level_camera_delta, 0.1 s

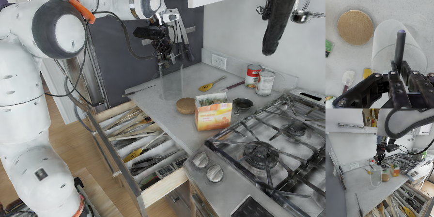R -14 340 912, 14 98 15, -75 1 66, 11. Camera 591, -5 56 83, 100 10 0

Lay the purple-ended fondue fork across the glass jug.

R511502503498497502489
